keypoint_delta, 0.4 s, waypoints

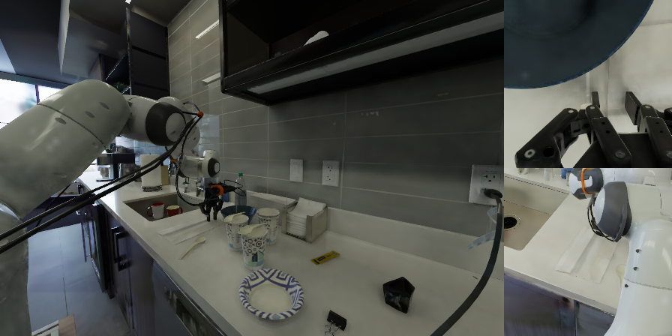R -208 349 902, -1 100 -2, -69 -2 -72, 36. Camera 364, 0 10 100, 100 0 0

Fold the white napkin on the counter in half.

R499505499477498478527500530
